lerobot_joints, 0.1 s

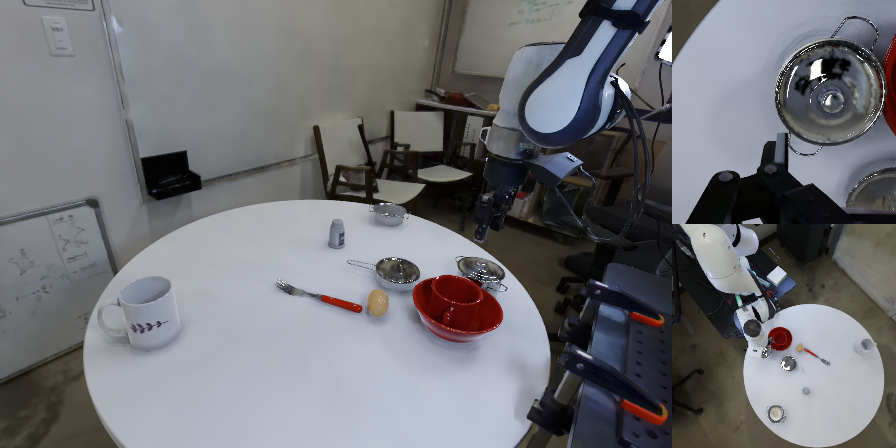R joints -34 16 8 -149 -14 167 -7, 401 -171 150, 2 -1 -100, 10 100 -1, 70. Camera 245 532 481, 55 -71 -45, -77 -63 5
{"j1.pos": -33.9, "j2.pos": 16.0, "j3.pos": 8.0, "j4.pos": -149.4, "j5.pos": -13.8, "j6.pos": 166.7, "j7.pos": -7.1, "grip.pos": 80}

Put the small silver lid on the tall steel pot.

{"j1.pos": -36.0, "j2.pos": 13.6, "j3.pos": 10.3, "j4.pos": -150.4, "j5.pos": -11.2, "j6.pos": 164.2, "j7.pos": -10.0, "grip.pos": 80}
